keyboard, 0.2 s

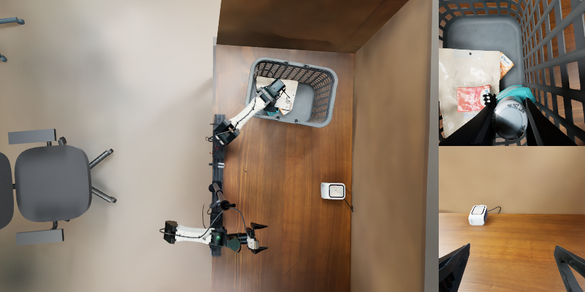R 291 1824 -442, 100 6 4, 4 3 -100, 104. L 350 1810 238, 46 87 -16, -24 -5 -97, 34. Camera 2009, 3 100 2, 100 -3 0

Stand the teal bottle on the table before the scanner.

L> d1 r52 w1 i1 l1 x6
